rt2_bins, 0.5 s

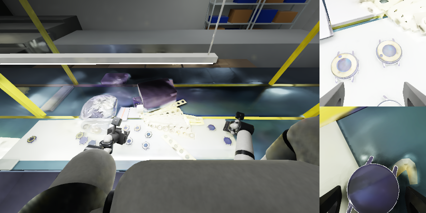R 499 -430 14, 54 -29 -79, -47 -88 0, 62. L 434 277 91, 76 -27 -59, -33 -94 0, 57. Base. Camera 63 59 685, 70 1 -72, 0 -100 -1

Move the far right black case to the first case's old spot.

0 128 128 128 128 128 128 116 128 128 128 128 128 128 94 128 128 128
